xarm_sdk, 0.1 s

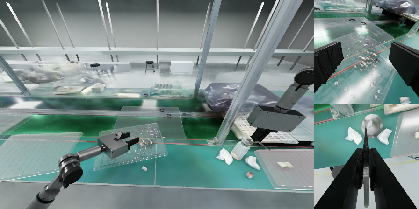R 618 -473 224, -2 3 -100, -21 -98 -2, 8. L 695 144 126, 67 -63 -39, -61 -77 18, 72. Base. Camera 291 -1 639, 82 0 -57, 0 -100 0
right.set_servo_cartesian([618.0, -473.0, 224.0, -178.7, 1.3, -12.3])
right.set_gripper_position(97)
left.set_servo_cartesian([695.0, 143.8, 125.6, 155.0, -64.4, -15.5])
left.set_gripper_position(849)
base.move(0.0, 0.0, 0.0)

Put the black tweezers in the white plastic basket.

right.set_servo_cartesian([624.0, -508.3, 246.7, -180.0, 3.9, -19.1])
right.set_gripper_position(27)
left.set_servo_cartesian([695.1, 143.9, 125.6, 154.8, -64.5, -15.4])
left.set_gripper_position(841)
